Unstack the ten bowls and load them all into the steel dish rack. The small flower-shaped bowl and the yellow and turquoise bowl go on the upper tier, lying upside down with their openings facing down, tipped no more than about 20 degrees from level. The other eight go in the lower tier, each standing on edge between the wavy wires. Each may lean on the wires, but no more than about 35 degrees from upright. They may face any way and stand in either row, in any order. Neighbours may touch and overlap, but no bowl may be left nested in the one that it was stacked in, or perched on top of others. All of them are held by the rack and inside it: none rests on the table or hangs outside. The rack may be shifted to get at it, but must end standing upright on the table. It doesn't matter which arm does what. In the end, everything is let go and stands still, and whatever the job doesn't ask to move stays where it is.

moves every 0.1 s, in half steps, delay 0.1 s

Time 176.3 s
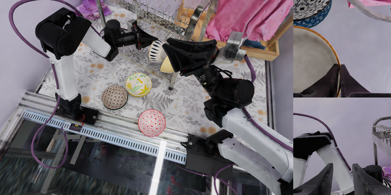C566 R515577323435442549551514585025 L512634380597504523499402519003

L503486481507514494497
L500494485503510497497
L500498494
hold
L499504502
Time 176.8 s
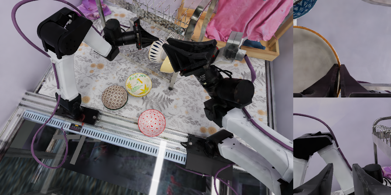C566 R515577323435442549551514585025 L513632377599499515497401515003

L499504504
L499504504
L499504504
L499504504
L499504504
L499504504
L499504504
L501508502500494500497
L504514499501492498497
L502522499499494498497
L499526496
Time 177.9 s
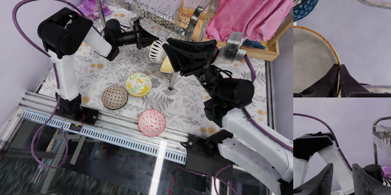C566 R515577323435442549551514585025 L513632378598499517496401515003

L494526493
L492522494500498500497
L492518494
L490520494498500501497
L490522494
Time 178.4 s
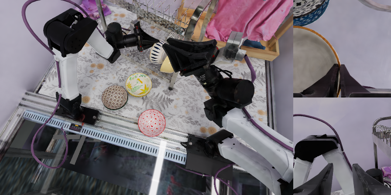C566 R515577323435442549551514585025 L514636379598499519496401516003

L490518492
L491512490
L491504490
L491504490
L491504490
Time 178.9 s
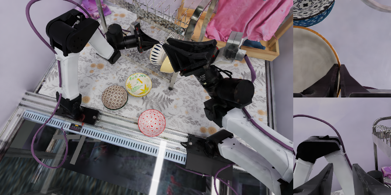C566 R515577323435442549551514585025 L514638379598500519497401516003

L493504489
L493504489
L494502493
L496500495
hold
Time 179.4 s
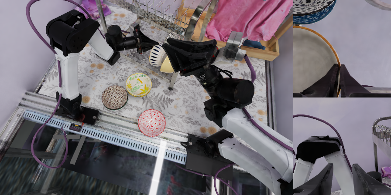C566 R515577323435442549551514585025 L513639377598500518497401517003

hold
hold
L495508504501498504497
L492514508504496507497
L492514508504496507497
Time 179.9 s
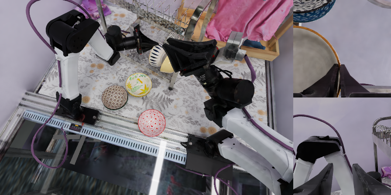C566 R515577323435442549551514585025 L513639377598500518497401517003

L494512508506498509497
L497510505507498511497
L499508502507500511497
L501508502505500509497
L501506502505500509497
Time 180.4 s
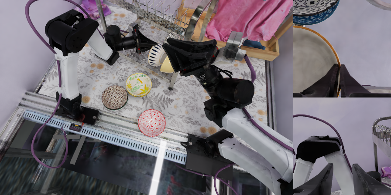C566 R515577323435442549551514585025 L512640378598501519498401515003

L501506502504500507497
L502504501504500507521
L502504501502500506521
L502502499499500504519
hold
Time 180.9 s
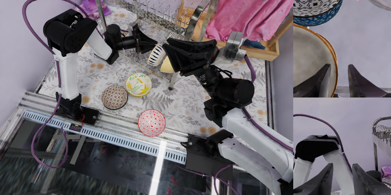C566 R515577323435442549551514585025 L512640378598503520501401513022

hold
hold
hold
L497498503
L495498504501502498500
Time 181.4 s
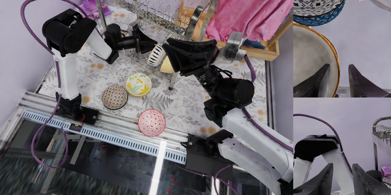C566 R515577323435442549551514585025 L512641378598505520502401514022

L489498507
L486498510
L484498517
L484498517501498498500
L489498513
L494498510
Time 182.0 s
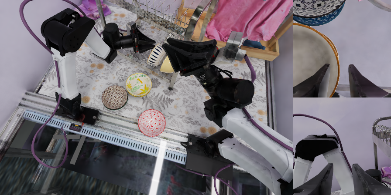C566 R515577323435442549551514585025 L509641380598505519502401514022

L498498507
L500498506
L500498506
L500498506
L500500506
L501502504
L501506502
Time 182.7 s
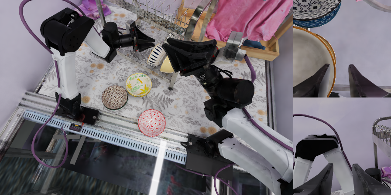C566 R515577323435442549551514585025 L509639381598503520501401511022

L500510500
L500510500
L500508500
L499504498
hold
